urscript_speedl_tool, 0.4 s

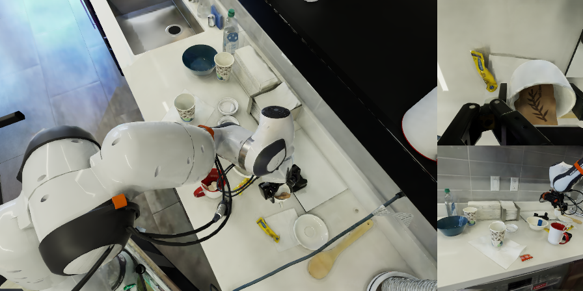R 206 812 229, 19 92 -34, 87 0 48, 64. Camera 927, 0 89 45, 100 0 0

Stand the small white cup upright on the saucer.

speedl(in_tool([-0.170, 0.067, 0.111, 0.09, -0.02, 0.22]), a=5)
rq_move(183)
